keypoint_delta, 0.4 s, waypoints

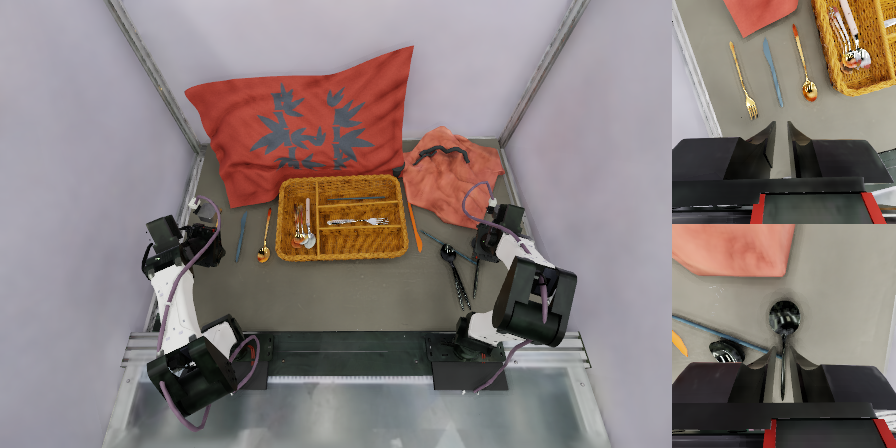R 396 936 429, 12 88 46, 97 0 -25, 20. L -355 826 402, 19 71 68, 97 -1 -26, 19. Camera 963, -3 86 50, 100 4 0

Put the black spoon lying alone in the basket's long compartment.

R498507501501501502509500498 L500500500496500501505500499
